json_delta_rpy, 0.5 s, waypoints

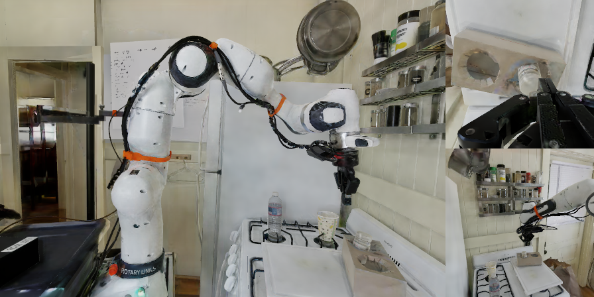R 615 -45 255, 12 -5 -99, 34 94 -1, 2. Camera 76 -618 456, 22 97 -8, 97 -22 5

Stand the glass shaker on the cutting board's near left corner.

{"arm": {"position": {"x": 39.0, "y": -17.2, "z": -35.3}, "rotation": {"roll": 0.1, "pitch": -0.5, "yaw": 0.3}, "grip": 0.81}}
